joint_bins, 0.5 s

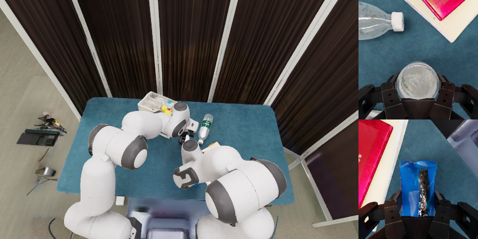R joints 13 -4 10 -167 -6 155 116, 285 -133 66, -9 -10 -99, -74 67 0, 48. L joints -17 32 -16 -113 2 145 32, 515 -92 67, -4 -11 -99, -94 33 0, 54. Camera -92 -38 1229, 54 -1 -84, 1 -100 2

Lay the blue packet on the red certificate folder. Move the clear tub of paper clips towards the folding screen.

128 126 128 127 129 128 127 146 127 128 129 128 127 128 129 43
